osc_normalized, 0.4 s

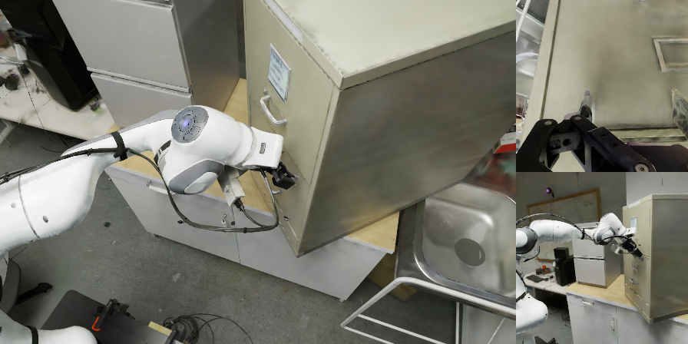R 627 -334 397, 49 -39 -78, 67 74 5, 82. Camera 156 -453 1107, 51 22 -83, 39 -92 -1

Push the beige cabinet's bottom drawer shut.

[-0.025, 0.019, 0.001, 0.000, 0.000, 0.000, -0.79]
